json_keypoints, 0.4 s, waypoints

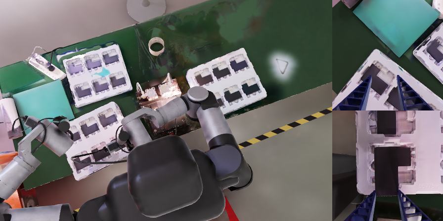R 206 115 130, -5 36 -93, 99 12 0, 38. L 365 377 207, 34 34 -88, 71 -71 0, 44. Camera 132 -55 1176, 14 -5 -99, -34 -94 0
{"right": {"points": [211.8, 71.7, 242.2, 177.8, 111.5, 130.5, 234.9, 118.5, 130.4]}, "left": {"points": [324.8, 336.2, 312.5, 387.9, 353.9, 206.9, 342.6, 399.3, 206.9]}}

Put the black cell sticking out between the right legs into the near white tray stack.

{"right": {"points": [211.3, 79.6, 230.7, 183.5, 120.6, 119.0, 228.8, 126.0, 119.1]}, "left": {"points": [324.7, 336.2, 312.4, 387.6, 354.2, 206.9, 342.8, 399.2, 207.0]}}
